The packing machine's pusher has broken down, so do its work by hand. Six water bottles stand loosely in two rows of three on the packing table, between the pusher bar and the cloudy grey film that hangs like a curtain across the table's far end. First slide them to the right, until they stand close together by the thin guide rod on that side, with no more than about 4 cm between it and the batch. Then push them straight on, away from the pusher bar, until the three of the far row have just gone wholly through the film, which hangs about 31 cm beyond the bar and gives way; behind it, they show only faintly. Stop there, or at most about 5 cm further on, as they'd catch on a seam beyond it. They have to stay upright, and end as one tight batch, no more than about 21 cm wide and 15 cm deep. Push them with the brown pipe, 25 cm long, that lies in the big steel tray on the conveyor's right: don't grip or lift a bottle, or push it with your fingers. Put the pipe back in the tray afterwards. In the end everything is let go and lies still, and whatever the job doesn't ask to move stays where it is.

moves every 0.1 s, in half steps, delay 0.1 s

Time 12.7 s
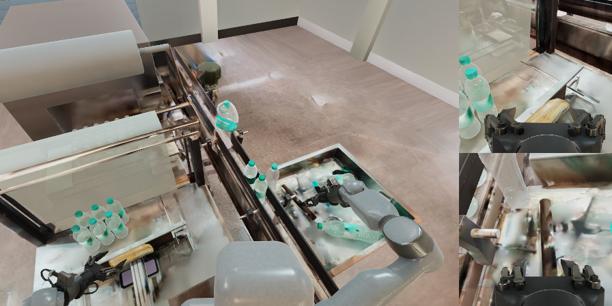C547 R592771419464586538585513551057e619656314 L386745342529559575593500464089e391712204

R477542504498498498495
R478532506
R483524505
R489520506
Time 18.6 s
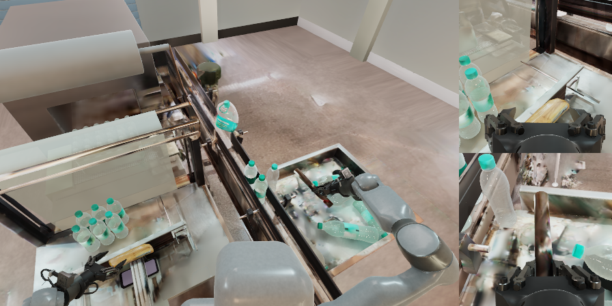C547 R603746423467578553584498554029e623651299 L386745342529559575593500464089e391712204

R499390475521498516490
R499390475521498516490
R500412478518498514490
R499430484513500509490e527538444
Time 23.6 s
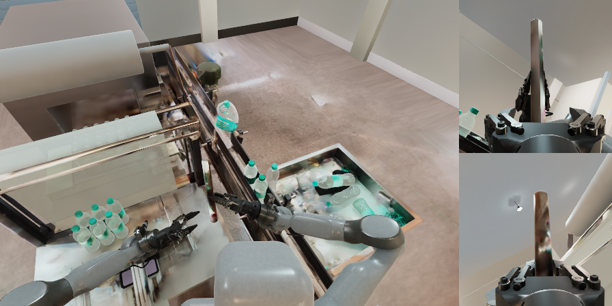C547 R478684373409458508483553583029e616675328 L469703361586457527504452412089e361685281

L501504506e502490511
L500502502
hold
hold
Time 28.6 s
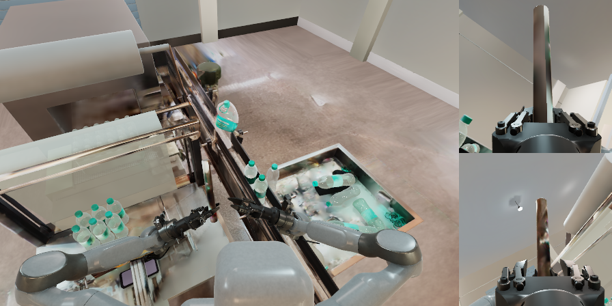C547 R497693371409458508483552584057e626680317 L487697368587459528505451413029e367676298

L456556547496494522490e502480492
L438572557492492529490e502474488
L416584567491490535490e503468484
L390590575490486541490e504464480
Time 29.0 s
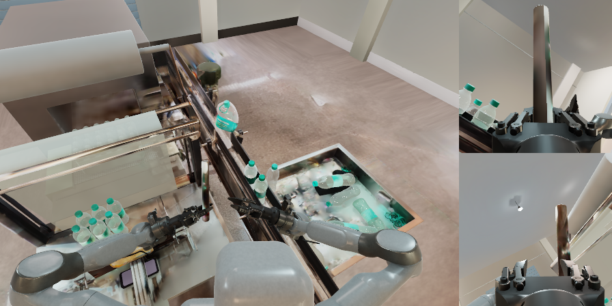C547 R497693371409458508483552584057e626680317 L477711378592479533518448417029e368671296

L359596577485482544490e503460474
L327592575483476546490e504458468
L296586567483472548490e503458464
L266574553481468547490e504458458
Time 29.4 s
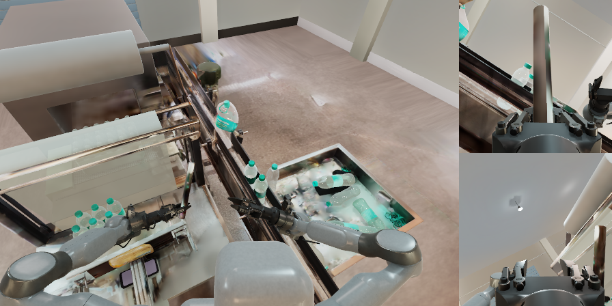C547 R497693371409458508483552584057e626680317 L445730390588513546545448428029e368664290

L240560538477464546490e505460454
L222542514475460546490e505464450
L211522488476456542490e506466448
L208506460476454538490e506470446
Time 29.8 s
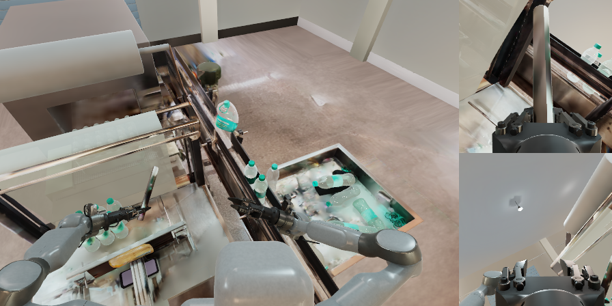C547 R497693371409458508483552584057e626680317 L392741393564548560577455454029e369656281

L213494433475452534490e506476446
L228480411476450530490e506480446
L252472393477452524490e506484446
L280468383480454521490e505490450
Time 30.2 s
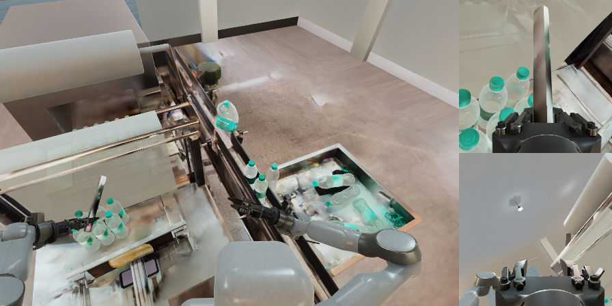C547 R497693371409458508483552584057e626680317 L339740375531570564594467490029e370652271

L311468378484456517490e505492454
L343470384487462514490e506494460
L377476399488470510490e502498470
L413480424491478506490e502500478
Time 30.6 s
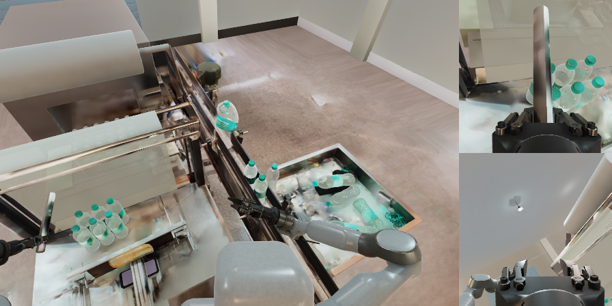C547 R497693371409458508483552584057e626680317 L308736353508579560595477519029e371651263

L449484456497486506490e501498484
L479492484500494502490e502498492
L494496497
L496498501
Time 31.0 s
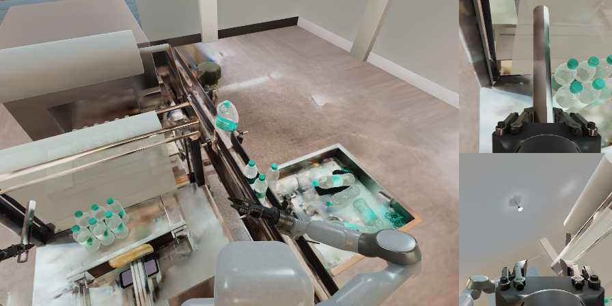C547 R497693371409458508483552584057e626680317 L302734347503581559595478525029e371651261

hold
hold
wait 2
L501506506e499500504
L503528525497500504490e497502518
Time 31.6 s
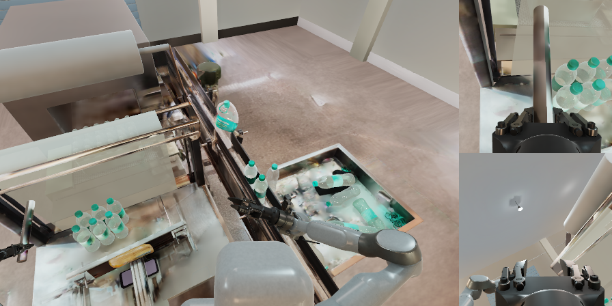C547 R497693371409458508483552584057e626680317 L302734347503581559594479525029e371651262

L507558548495500507490e493510535
L520592565493500505490e488518551
L526618568493498505490e486528562
L529640561491496504490e486536564
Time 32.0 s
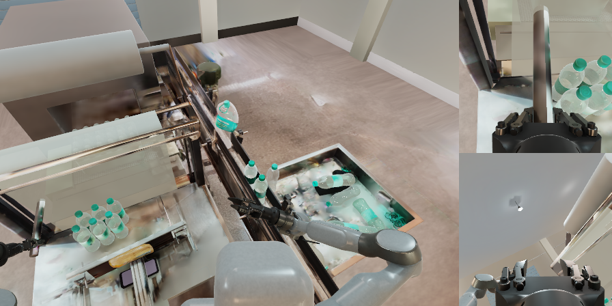C547 R497693371409458508483552584057e626680317 L303750359497583556595485527029e369655270

L536656546487492504490e486544564
L537662528487488504490e485550556
L537658507487486502490e487552548
L533648486488484500490e489552539
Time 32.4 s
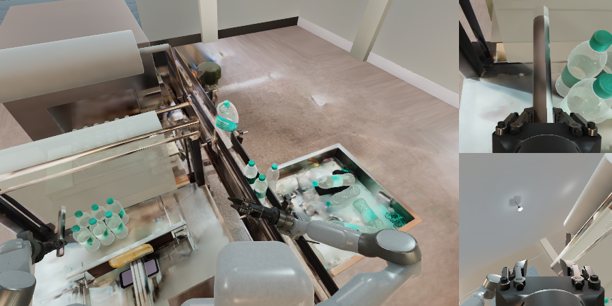C547 R497693371409458508483552584057e626680317 L309781366490587548593490537029e367663281

L527624475488486500490e490546529
L522594472490488500490e494534519
L514556482494492501490e496520509
L507522493e499508504
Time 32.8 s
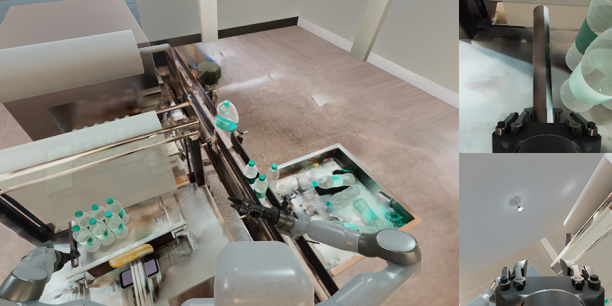C547 R497693371409458508483552584057e626680317 L313801361486590541589493545029e365670286

hold
hold
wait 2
L509498506
L521498508
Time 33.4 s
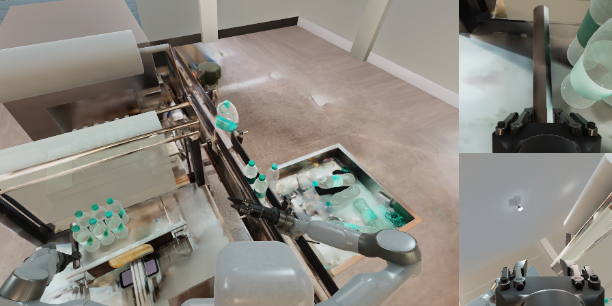C547 R497693371409458508483552584057e626680317 L313802361485590541589494546029e365671287

L531500510
L525500507
L525500509
L524498513
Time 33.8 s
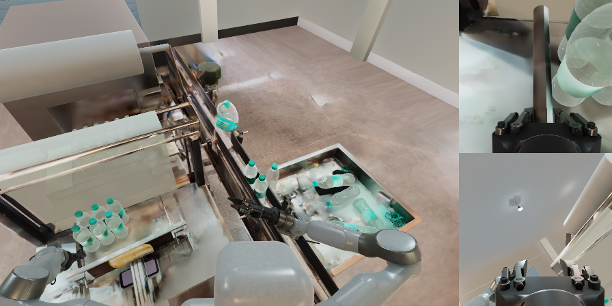C547 R497693371409458508483552584057e626680317 L318802362485590541589494546029e366669287

L529498518
L529498520
L533498521
L522500512
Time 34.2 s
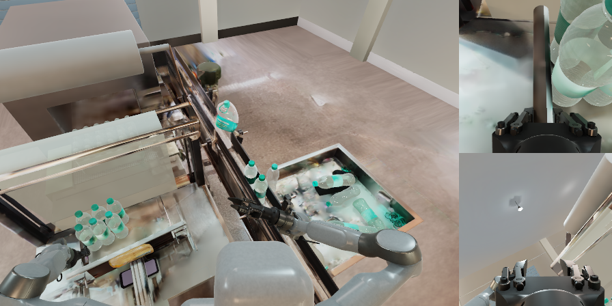C547 R497693371409458508483552584057e626680317 L322802365484590540589495546029e366668288

L526500513
L530500516
L539500520
L543500522
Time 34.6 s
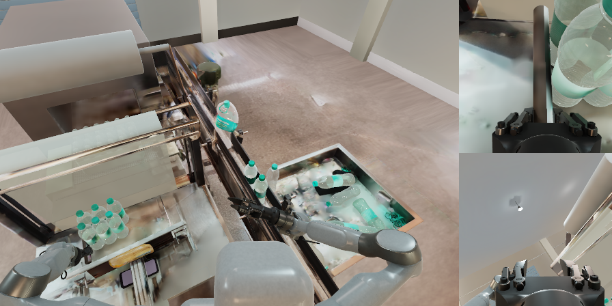C547 R497693371409458508483552584057e626680317 L325802367484590540588495547029e366667288

L543500522
L535498519
L537498519501504496490
L541498522
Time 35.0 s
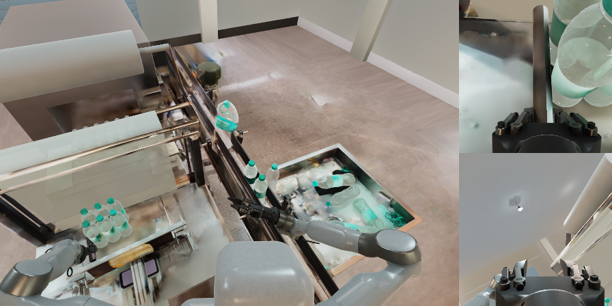C547 R497693371409458508483552584057e626680317 L328802369483590539588496547029e367667289

L548498525503504496490
L554498527503504494490
L552500526503504494490
L539500520501504496490
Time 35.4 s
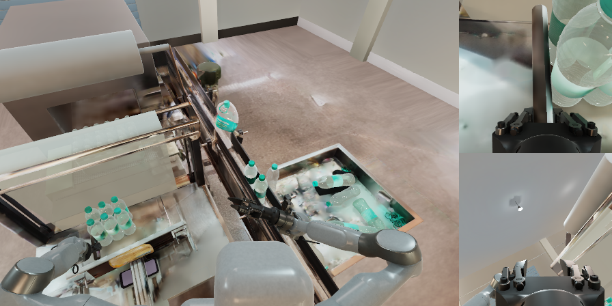C547 R497693371409458508483552584057e626680317 L334802372483590540589496546029e367666291

L539498520
L541498520
L548498524503504494490
L552498526503504494490
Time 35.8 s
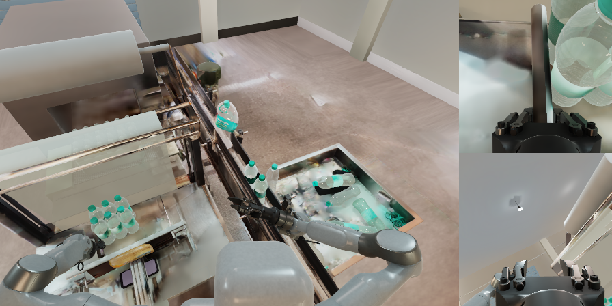C547 R497693371409458508483552584057e626680317 L338802374483590540589496546030e368666292

L550498526503504494490
L539498520503504496490
L539498520
L541498520
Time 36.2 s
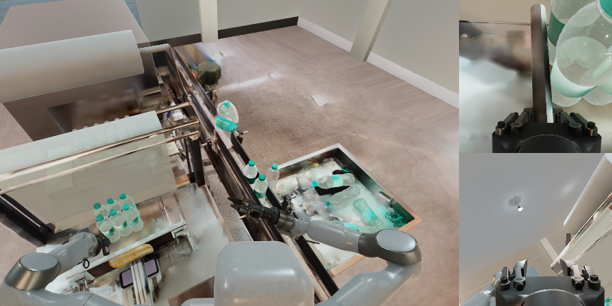C547 R497693372409458508483552584057e626680317 L342802376483590540589496546030e369666294

L548498525501504494490
L552498526501504494490
L550496526503504496490
L539498518
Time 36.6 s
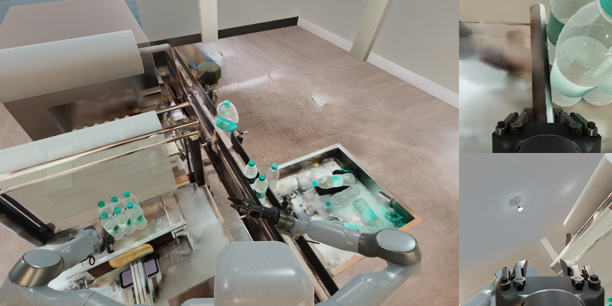C547 R497693372409458508483552584057e626680317 L347802380484590540589496546030e369666296

L539498518501504496490
L543498520
L548496525501504496490
L552496526503506494490
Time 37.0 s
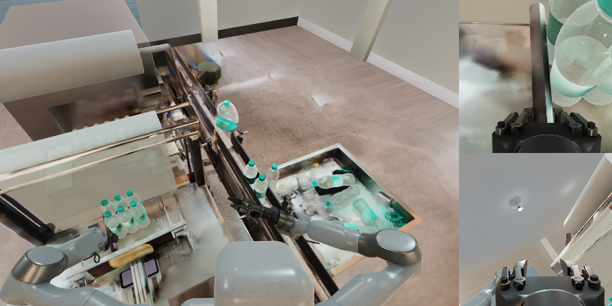C547 R497693372409458508483552584057e626680317 L351802382483590539589497546030e370665298

L550496526503504494490
L539498518
L537496517
L541496520
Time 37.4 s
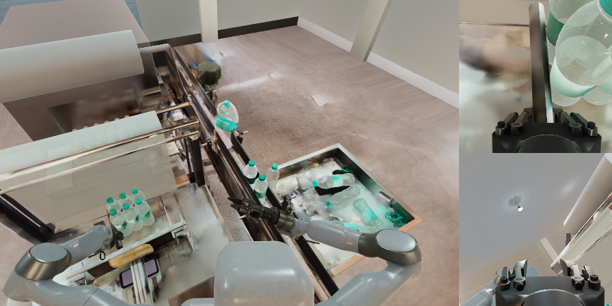C547 R497693372409458508483552584057e626680317 L356802384484590540589496545030e371665300

L548496524503506496490
L552496526503506496490
L546496523501506496490
L543496520501506496490
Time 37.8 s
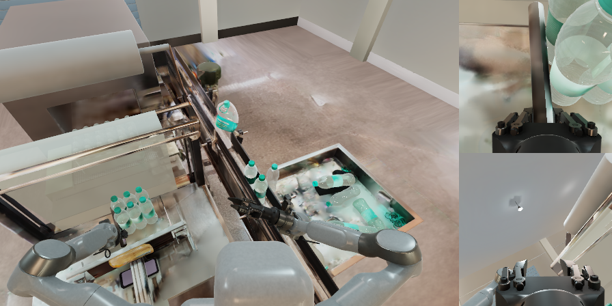C547 R497693372409458508483552584057e626680317 L361802387484590540590496544030e372665302

L543496520501506496490
L546496523503506496490
L543496520503504496490
L523492508
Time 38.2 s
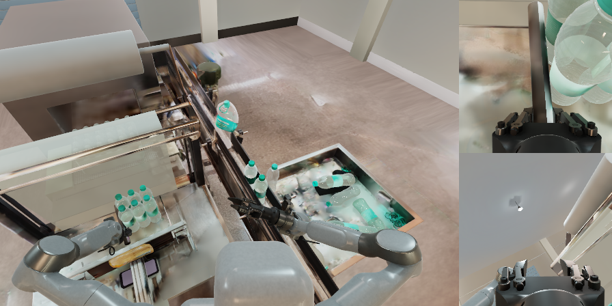C547 R497693372409458508483552584057e626680317 L365802390485590541590496543030e373665304

L500490498501500496490
L487488491501498496490e487504473
L478490490500496498490e485506471
L478494490502496500490
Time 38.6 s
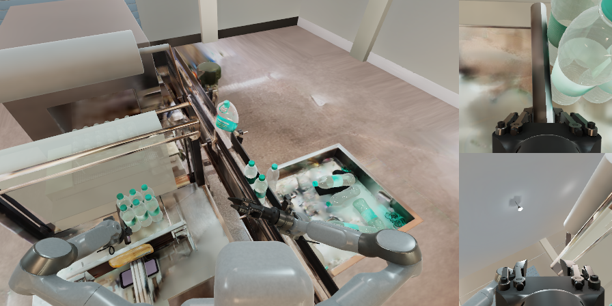C547 R497693372409458508483552584057e626680317 L364800388487590541590493544029e372663301

L479448492
L484404489504496503490
L488376498507498503490
L497380493
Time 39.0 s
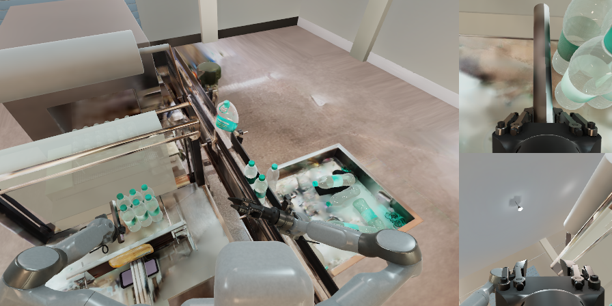C547 R497693372409458508483552584057e626680317 L361785387484589542589494546029e372657291

L495380493504500501490
L495376495506500503490
L497426495
L500476500
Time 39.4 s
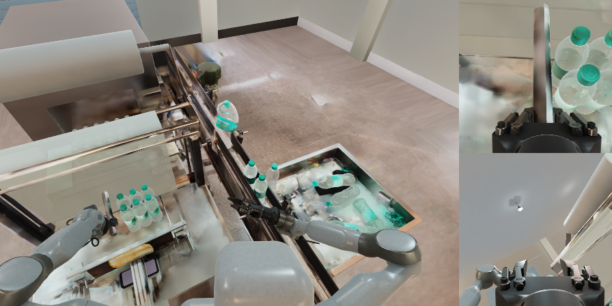C547 R497693372409458508483552584057e626680317 L360763386483588545589494545029e375647282

L501506494
L501504496
hold
hold
hold
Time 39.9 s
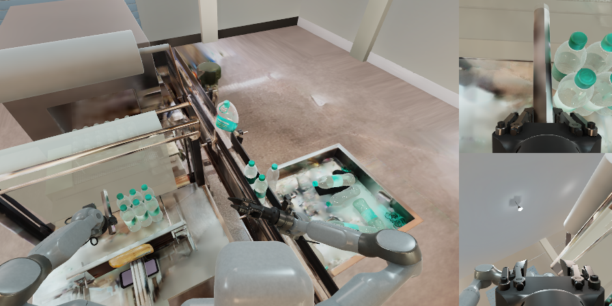C547 R497693372409458508483552584057e626680317 L360763386483588545589494545029e376645280

hold
L499452496502504500490
L497404493504508503490
L498412502505522505490
L504454499504534503490e525466486
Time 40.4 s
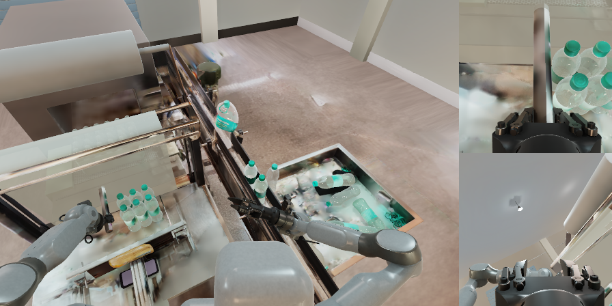C547 R497693372409458508483552584057e626680317 L360751385486587547593495537029e378641276

L504488491500536500490e523472506
L497490493499538504490
L499498494497538504490
L503496496500536502490e516484523
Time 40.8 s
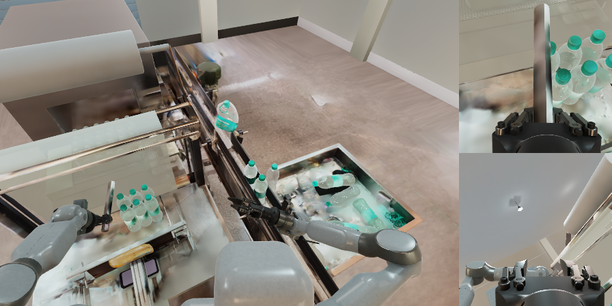C547 R497693372409458508483552584057e626680317 L362750382499588548600496509029e381637276

L502494498500536502490e525478531
L497496493497538506490
L499496496499538504490
L500494498500538502490
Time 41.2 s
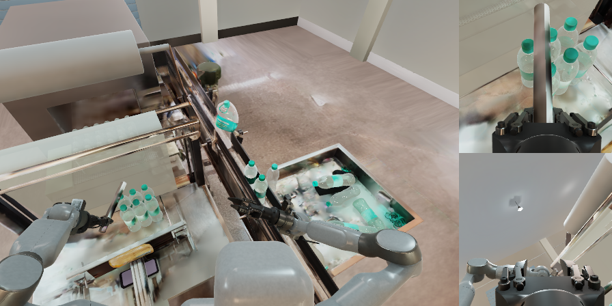C547 R497693372409458508483552584057e626680317 L364749381511588546598498481029e383635280

L503496496500538502490e501504525
L502496498500538502490e501504527
L501496496499538504490
L502494500500538502490
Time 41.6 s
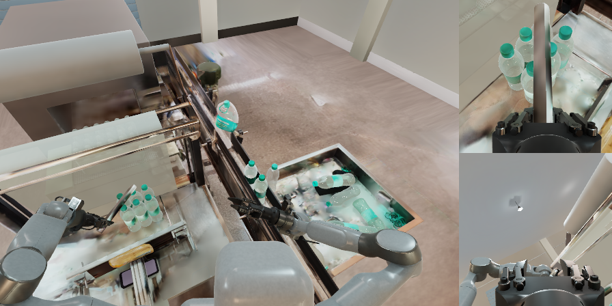C547 R497693372409458508483552584057e626680317 L365748379522589541589499454029e383637283

L504494499500540502490
L502496498500540502490
L504496499500538502490
L504496499500538502490
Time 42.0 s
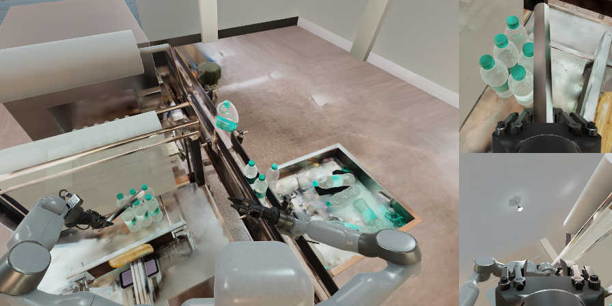C547 R497693372409458508483552584057e626680317 L366748378532589532572499430029e382640288

L504494499500538502490
L502496498499538504490
L500496500500522502490
L502496500500516500490
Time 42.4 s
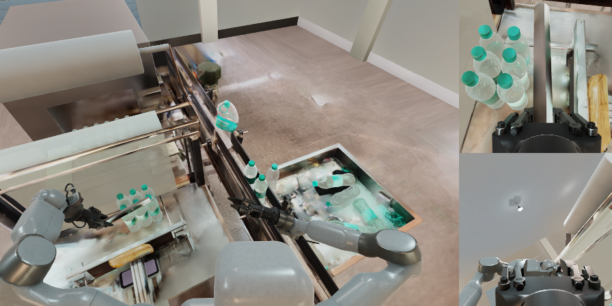C547 R497693372409458508483552584057e626680317 L367747377538590523553499415029e381642292

L502498498500520502490
L502500500500514502490
hold
hold
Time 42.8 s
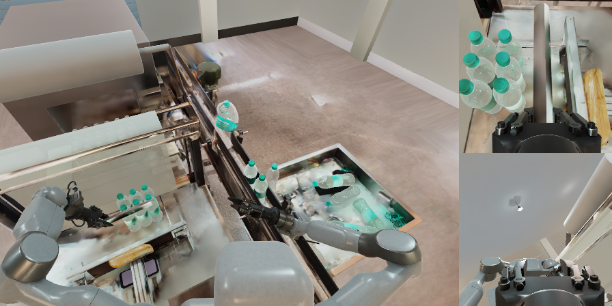C547 R497693372409458508483552584057e626680317 L368747377539590520546500411029e381643294

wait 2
L502510502e497506506
L504546511498502502490e492524521
L506592522498504502490e482548539
L508632520496504501490e476572548
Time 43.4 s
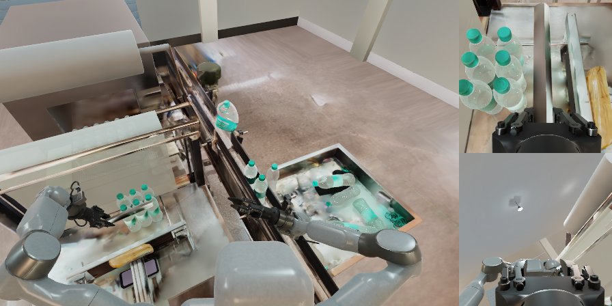C547 R497693372409458508483552584057e626680317 L368756379538591518544500410029e379649298

L508654514e473586548
L505662505498500502490e474592540
L500658492e474592530
L497638483498498502490e478584518
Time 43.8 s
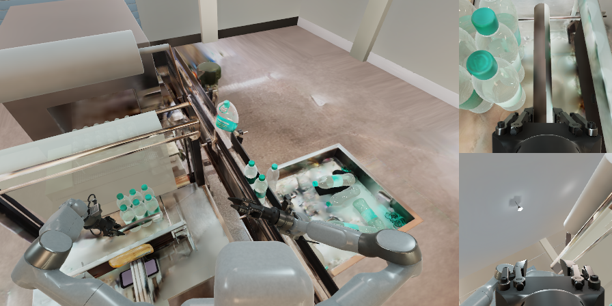C547 R497693372409458508483552584057e626680317 L369787381537592516543499410029e374664306

L494606480e482566507
L494564489500498502490e489540502
L496524497e496514499
L500504502
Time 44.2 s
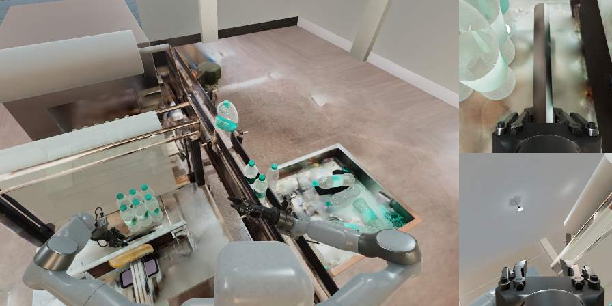C547 R497693372409458508483552584057e626680317 L368802378535592516544498410029e372675308

hold
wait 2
L495500513
L493500525502496500490
L492498531
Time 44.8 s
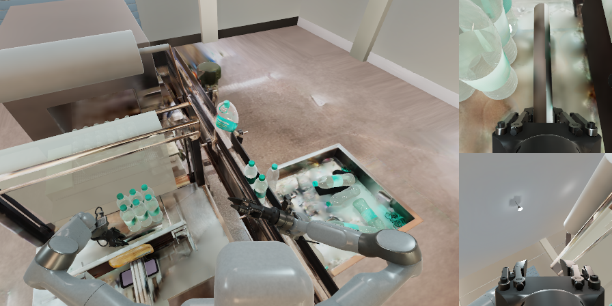C547 R497693372409458508483552584057e626680317 L367802380535592517545499410029e372676309

L490500529
L489498526500496500490
L487498528
L485496528500494500490
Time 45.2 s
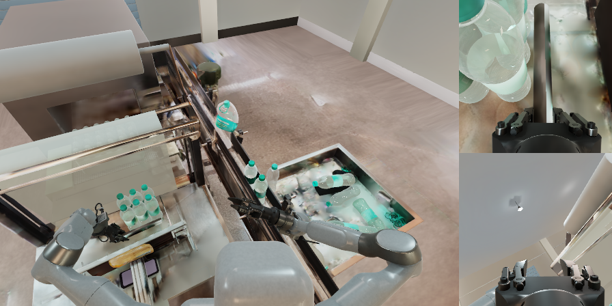C547 R497693372409458508483552584057e626680317 L365802385535592518547499412029e374678313

L485496528
L484496530500494500490
L481494535502494502490
L479494537502494502490
